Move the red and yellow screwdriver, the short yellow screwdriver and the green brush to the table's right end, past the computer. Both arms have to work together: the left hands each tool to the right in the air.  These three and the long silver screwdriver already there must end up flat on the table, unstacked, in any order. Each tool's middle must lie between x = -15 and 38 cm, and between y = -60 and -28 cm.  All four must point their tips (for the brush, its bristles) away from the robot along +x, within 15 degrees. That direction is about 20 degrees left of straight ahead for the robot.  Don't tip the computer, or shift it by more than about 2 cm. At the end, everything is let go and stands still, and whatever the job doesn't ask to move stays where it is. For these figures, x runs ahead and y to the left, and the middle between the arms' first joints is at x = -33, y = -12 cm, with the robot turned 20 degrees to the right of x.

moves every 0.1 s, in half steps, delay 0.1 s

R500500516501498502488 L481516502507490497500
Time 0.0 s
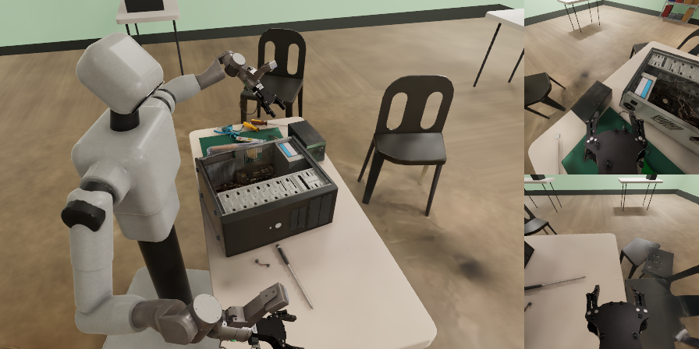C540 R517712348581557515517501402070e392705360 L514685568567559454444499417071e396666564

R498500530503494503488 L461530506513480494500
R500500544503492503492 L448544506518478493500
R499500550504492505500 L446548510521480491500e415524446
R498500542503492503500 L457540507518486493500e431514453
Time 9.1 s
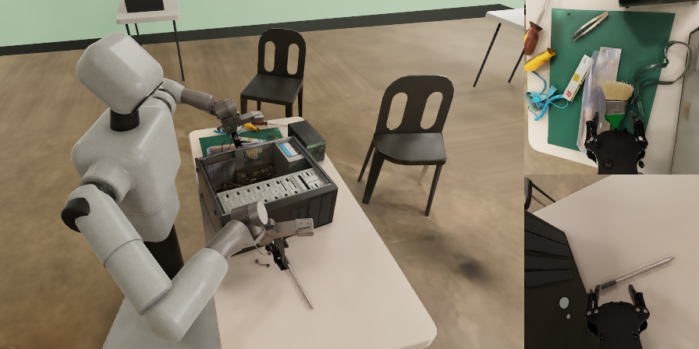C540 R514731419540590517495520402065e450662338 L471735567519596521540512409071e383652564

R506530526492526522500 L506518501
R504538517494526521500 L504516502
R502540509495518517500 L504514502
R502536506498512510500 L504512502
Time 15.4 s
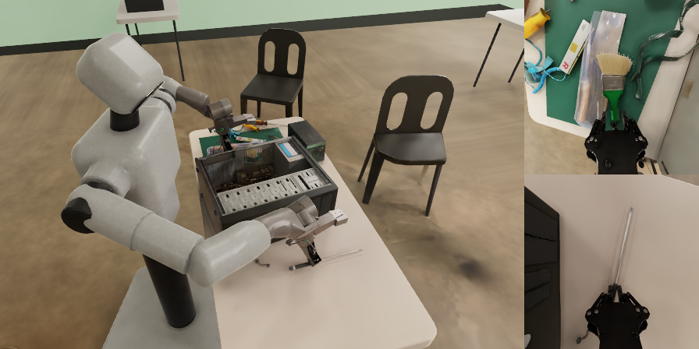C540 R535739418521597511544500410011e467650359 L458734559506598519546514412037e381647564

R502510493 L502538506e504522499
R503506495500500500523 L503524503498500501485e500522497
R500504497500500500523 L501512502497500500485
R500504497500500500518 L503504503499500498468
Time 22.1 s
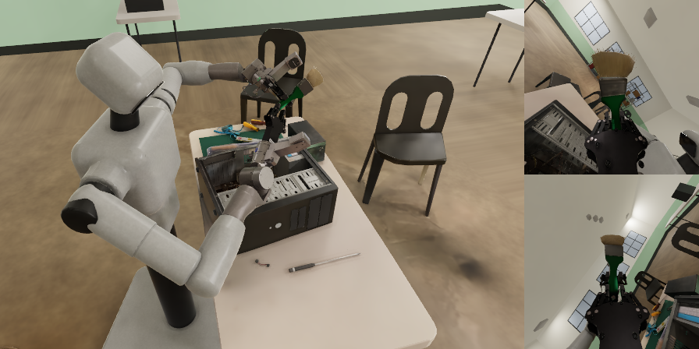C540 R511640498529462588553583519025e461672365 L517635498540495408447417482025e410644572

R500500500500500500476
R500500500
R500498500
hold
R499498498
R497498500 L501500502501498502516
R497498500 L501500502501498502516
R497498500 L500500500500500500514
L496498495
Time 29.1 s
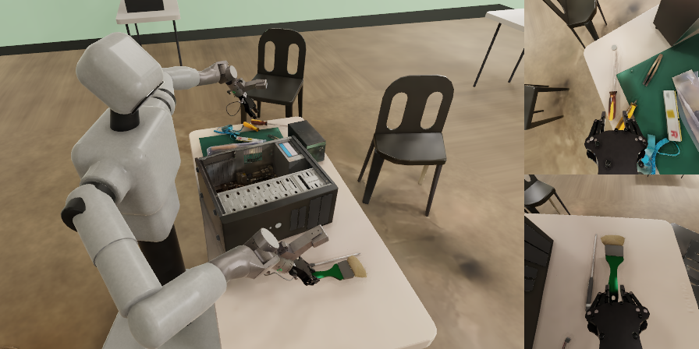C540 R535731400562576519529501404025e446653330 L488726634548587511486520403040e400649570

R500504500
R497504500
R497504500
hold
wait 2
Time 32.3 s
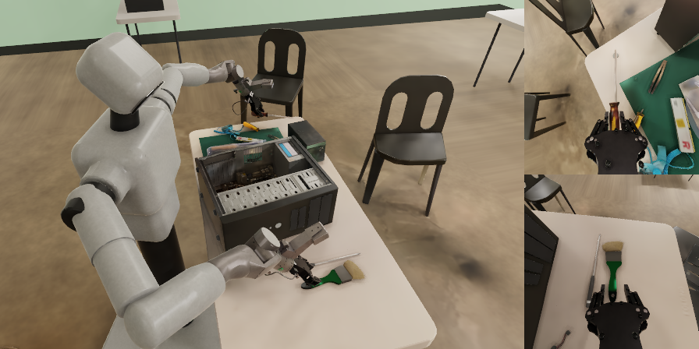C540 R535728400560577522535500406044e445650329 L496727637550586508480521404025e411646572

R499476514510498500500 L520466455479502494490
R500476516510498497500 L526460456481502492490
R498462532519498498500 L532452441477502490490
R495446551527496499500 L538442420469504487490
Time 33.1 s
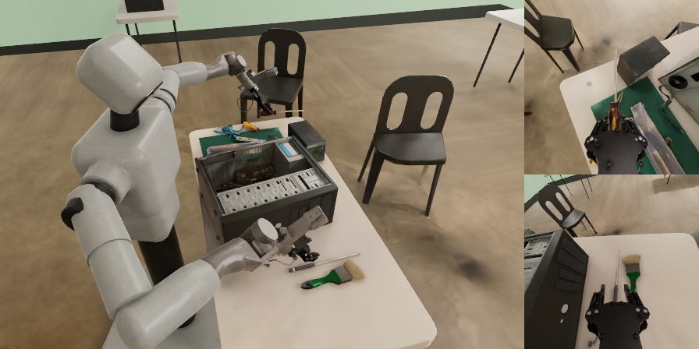C540 R533712415561565545538525411044e442649327 L507709610560576476477487404025e407648571

R489440568529494497500 L533432404467506485490
R487438570529494497500 L530432404469506487490
R484438575530492496500 L527432403470508486490
R484438575530492496500 L525432400470508486490
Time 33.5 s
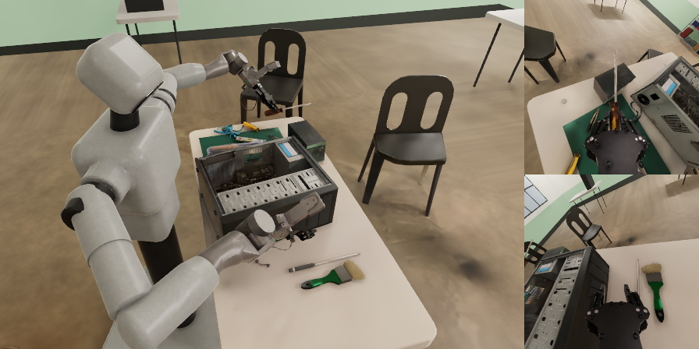C540 R531699429561553559542542419044e443650327 L513696591565563457471468410025e404650571

R482440576530492496500 L520434401470508486490
R481438578530492496500 L519434402470508486490e486506496
R479440579532490498500 L516434402470510488490e489504496
R479438579532490498500 L512440403472510491490
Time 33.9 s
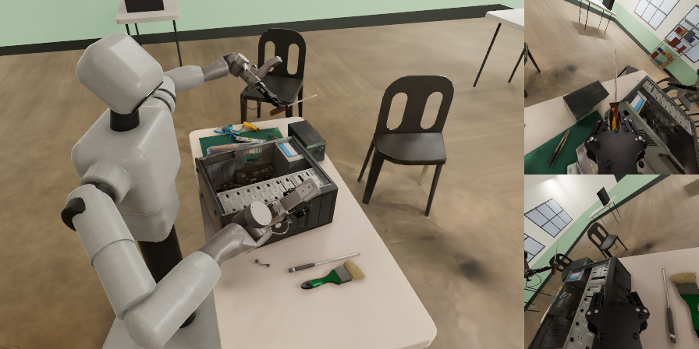C540 R528686443559537572547556432044e445653329 L517682570568544441462452421025e401653570

R478440577532492498500 L510436402471510490490
R475438577532492498500 L508434398471510490490
R472440580532490498500 L506436400471510493490
R473438578532490498500 L503436399471512493490
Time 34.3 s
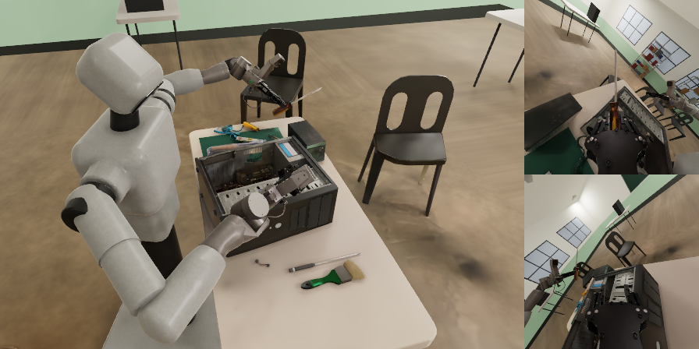C540 R525675456556521580551567447044e448656333 L519671553566529431455441433025e400656569

R473440578533490499500 L501436399471512493490
R475440577533492499500 L499436400469512494490
R472440580534492501500 L496436400469512497490
R469438579536490499500 L496436400469512497490
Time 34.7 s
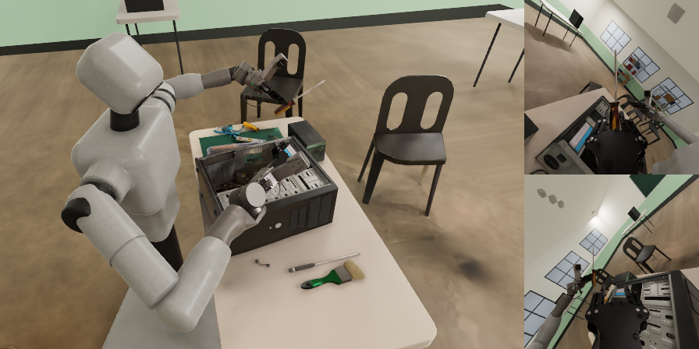C540 R519660473551498586555577469044e454662343 L520656531560507421448428454025e400660568

R469442576535492502500 L493438403470512498490e507496502
R472444574535492502500 L493442405472512500490e508492504
R475452564530492502500 L492456417476510502490
R480462555525496503500 L492462429478510502490
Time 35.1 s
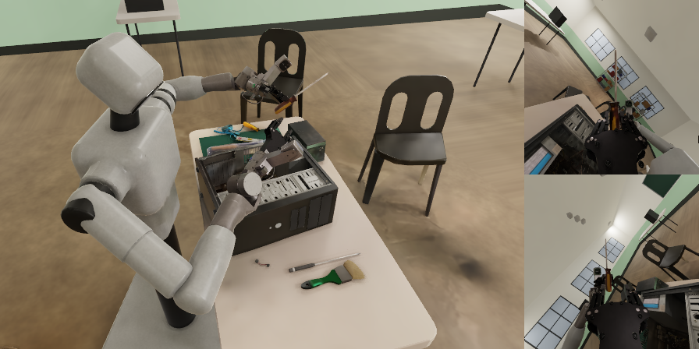C540 R514648488546477586556582492044e458669355 L519643512554488417444421475025e402660568

R485468545523498502500 L494468445483508501490
R484472541520496502500 L498474453487506503490
R492478532516498500500 L499478464488504502490
R494480528514498501500 L499480470490504500490
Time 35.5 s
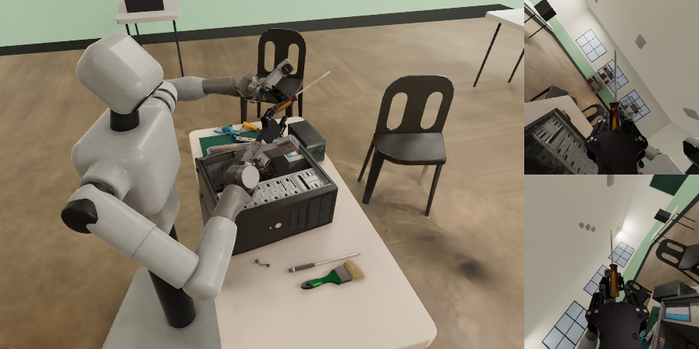C540 R511641496544465583555583505044e460674364 L518637502551479416445418487025e403660568

R497490515508498501500 L500490482
R499498506 L501498492
hold
hold
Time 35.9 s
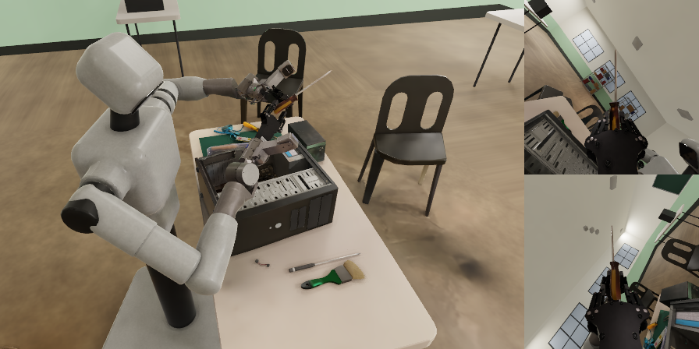C540 R510640499543461581555583510044e460675368 L518635499550476416445417491025e405659569

hold
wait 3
R500500500500500500460
R500500500500500500460
R500500500500500500469
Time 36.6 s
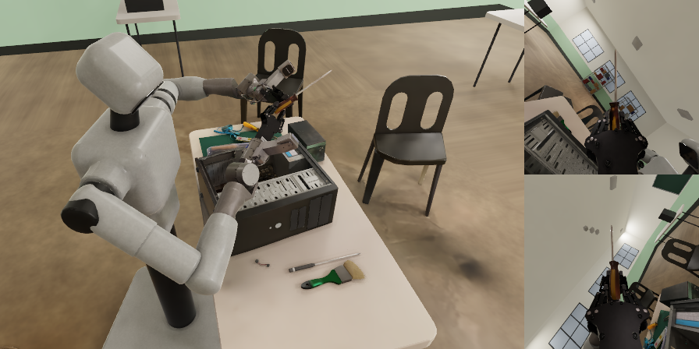C540 R510640499543461581555583510028e460676368 L518635499550476416445417491025e405659569

R498498501500500500475
R498498501500500500475
R498498501500500500475
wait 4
L500500500500500500522
L500500500500500500522
L500500500500500500519
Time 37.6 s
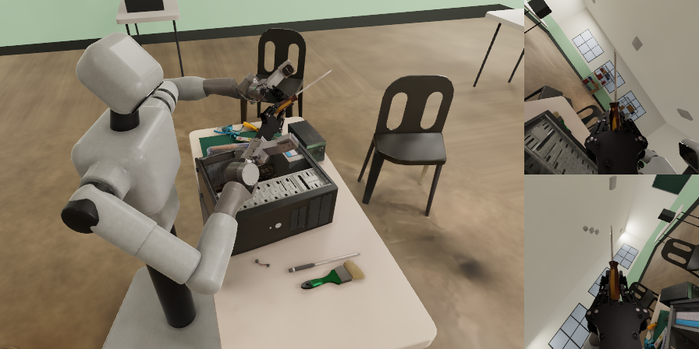C540 R510640499544461581555583510025e460676368 L518635499550476417445417491034e405659569

L499500498500500500505
hold
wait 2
R503506487496502501490 L497506513504498499492
R507512477492502499490 L497512525509496498492
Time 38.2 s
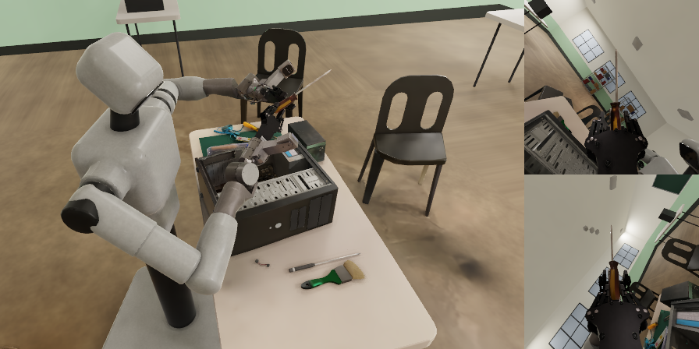C540 R510640499544462581555583510025e460675368 L518635499550477416445417490045e404659569

R511524460486504499490 L498530542513494497494
R517536451482504500490 L500544551516492495500
R515538449482504500490 L503546554516490495500
R518540449483506501490 L500548554517492496500
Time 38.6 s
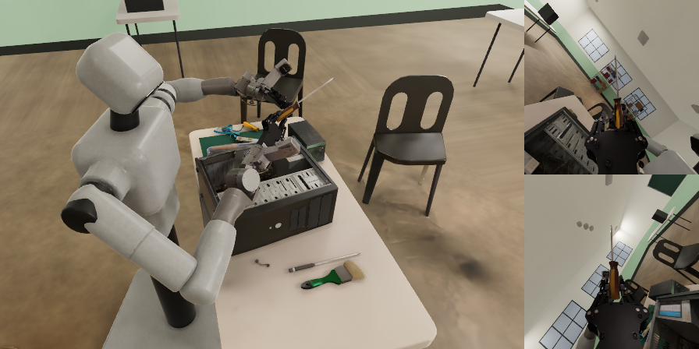C540 R512645491545470584555583500025e458673360 L517642507553484417443421479039e401661567

R517544451482506500490 L500550554520492496500
R515544452480504501490 L500550554519492498500
R517544451480504501490 L499550552519492498500
R517544448480506501490 L497554554520492499500
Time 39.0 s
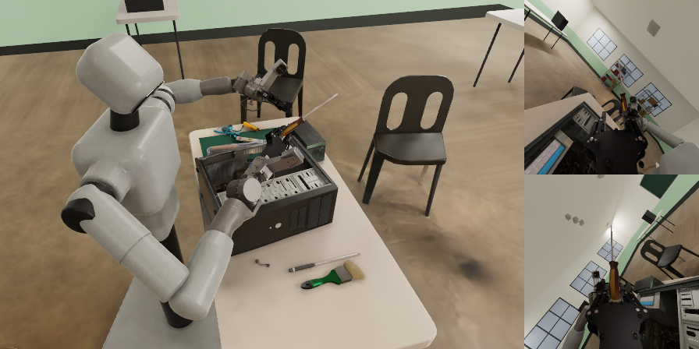C540 R515653482548481586555583487025e455670350 L517652517557495418442427465039e398663566

R517546451481506502490 L496550552519494498500
R515542452483506501490 L496548552519494498500
R515544449480506501490 L496552555520494499500
R515544449480506501490 L494550553520494499500
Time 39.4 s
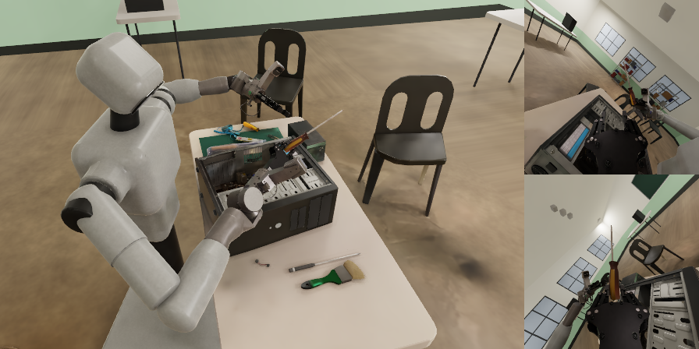C540 R518662472551493586553581475025e452666342 L516663527560506420442434452039e396662566

R515542449480506501490 L493550555520494502500
R515544449480506501490 L491550556521496501500
R515542449480506501490 L491548556521496501500
R514544447481506502490 L490546554520496502500
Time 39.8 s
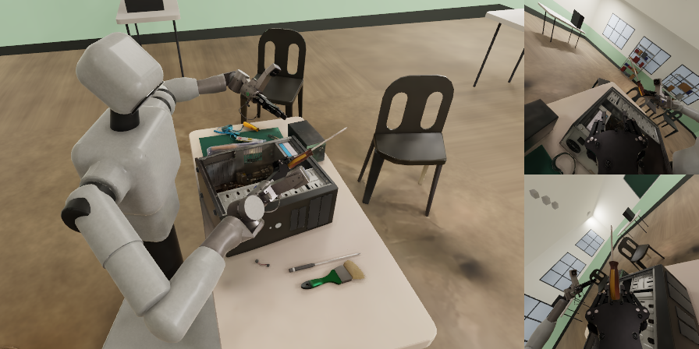C540 R521670463554505584552577462025e448662336 L515673538562518424444443440039e394661566

R513542446480506504490 L489546556521498504500
R512542449480506504490 L489546556523498502500
R512538449480506501490 L489544556523498502500
R513542446480506501490 L487546557521498504500
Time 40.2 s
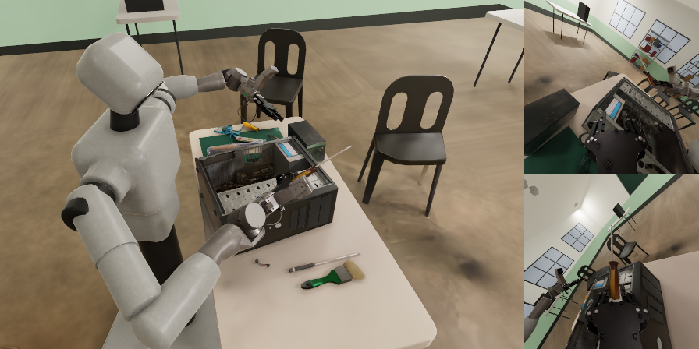C540 R524679453557518580548571449025e444659331 L513682549563531429446452431039e394658567

R513542446481506502490 L486544555521498504500
R513540446480506504490 L484544557521498504500
R514542445478506502490 L483542558521500504500
R514538445480506501490 L483540558522500505500
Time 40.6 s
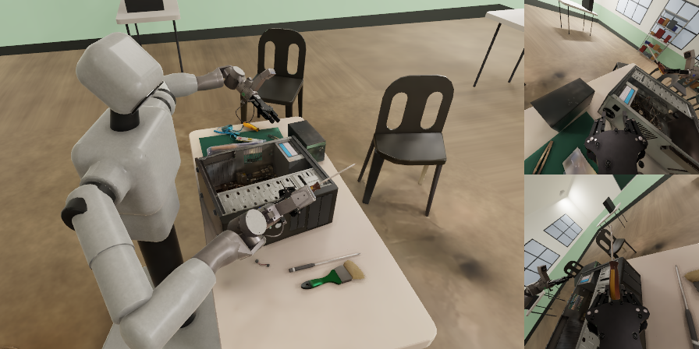C540 R526687443559530575545564438025e441656328 L510692560563542435447463424039e394655567

R513542443480508504490 L483540558522500505500e503472507
R513542440480508504490 L480538558522502505500e503470507
R513538443481506502490 L477542557522502505500
R515538442480508504490 L477538560522502505500
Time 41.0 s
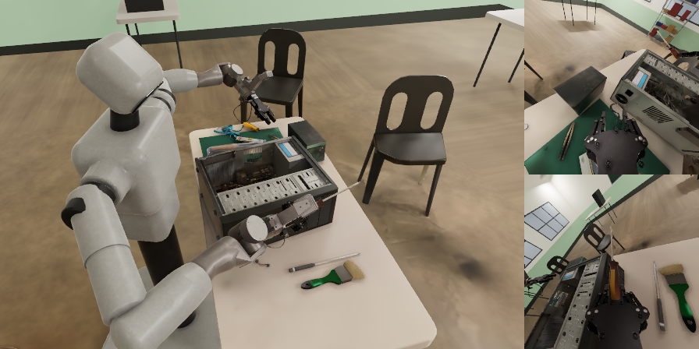C540 R528695432562541567542555428025e439654325 L506700572561554443447474419039e395651569

R513540440478508502490 L475538561522502505500
R510538443481506502490 L478534559521502506500
R511540440480506504490 L475534559521502506500
R512540439480508504490 L474532560523502507500
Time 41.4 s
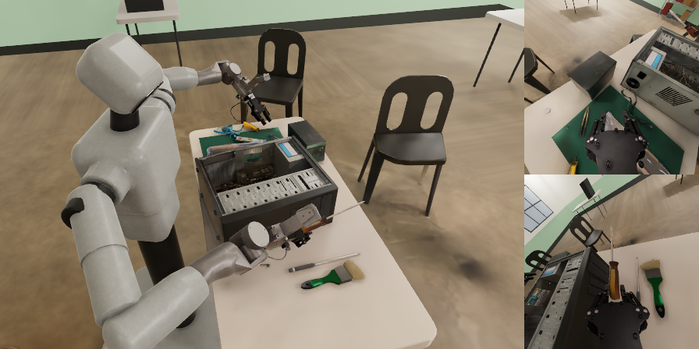C540 R530703422563551558538545419025e437652324 L501707584558565451446486417039e396649569

R512538442480508504490 L473532558521502506500
R509538441480506504490 L474528560521504506500
R511538440480506504490 L469532564523504507500
R509538438480508504490 L469530561521504506500
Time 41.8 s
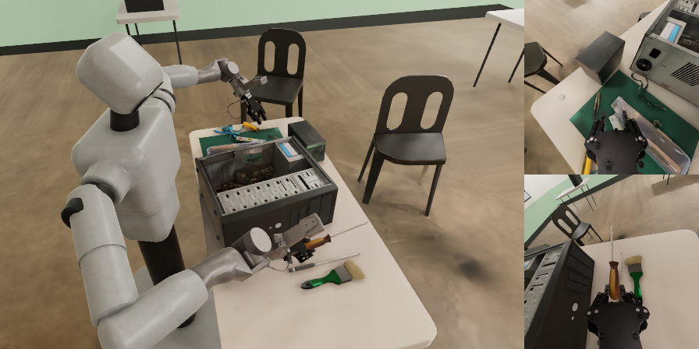C540 R532710411564560548534534412025e436651323 L496713596554574461445497417039e398648570

R508538440480506504490 L469526561521504506500
R508538440480506504490 L468526562522506508500
R509538438480506504490 L469526561522506508500
R508538440480506504490 L468524562522506508500
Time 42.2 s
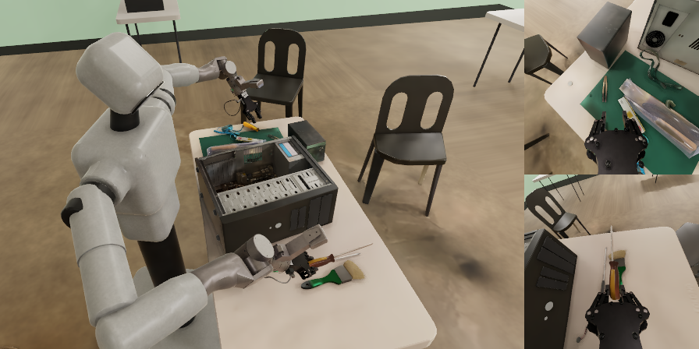C540 R533718400564568536530522407025e435650322 L490718608550582471441507420039e400646571

R507538442480506504490 L465522559519506508500
R505534449481506502490 L469518554518504506500
R504524466487504503490 L477514539512502506500
R503520475490502503490 L483512529509502505500
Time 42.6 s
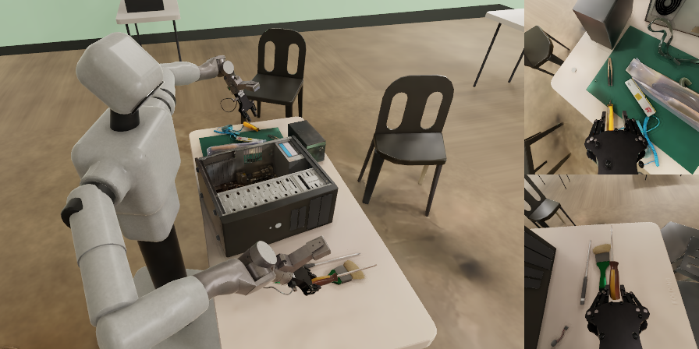C540 R534724390564573526526511404025e435650322 L484722619545587480438515423039e402645571

R504520476491502502490 L483510527509504505500
R502520477493502501490 L485510525508504504500e504508499
R500518482493502501490 L488508520507502502500e503508500
R499516486493502501490 L494504515506502501500
